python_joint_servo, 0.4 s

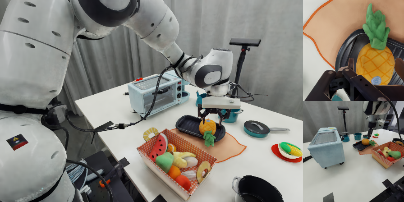R joints 19 34 -24 -105 20 137 -54, 651 -26 102, 2 1 -100, -63 78 -1, 70. Camera 100 -338 561, 50 73 -48, 80 -60 -8
arm.servo_j([0.337, 0.586, -0.411, -1.836, 0.357, 2.398, -0.942])
arm.gripper.move(0.070)

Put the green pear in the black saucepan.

arm.servo_j([0.460, 0.295, -0.525, -2.052, 0.204, 2.334, -0.708])
arm.gripper.move(0.081)
